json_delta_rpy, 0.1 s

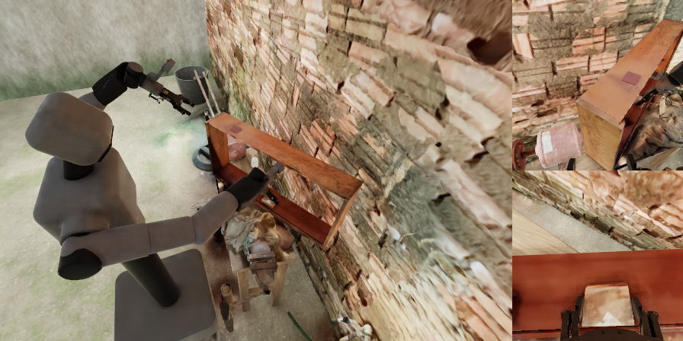R 619 51 66, 37 18 -91, 44 -90 0, 63. L 357 422 410, 74 -32 -60, -39 -92 1, 70. Camera 294 -616 1017, 25 65 -71, 94 -35 0

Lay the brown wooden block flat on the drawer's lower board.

{"right": {"grip": 0.32}}
